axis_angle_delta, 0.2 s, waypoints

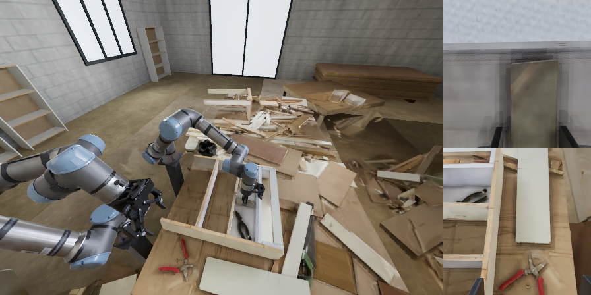R 371 -364 415, 48 2 -88, 2 -100 -1, 87. L 661 -5 36, -3 0 -100, -2 -100 0, 54. Camera 623 -551 929, -15 75 -64, 98 19 0

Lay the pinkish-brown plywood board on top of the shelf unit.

left position: 0.1 0.0 7.7; rotation: -0.05 0.13 0.99 0.5; gripper: 5.4
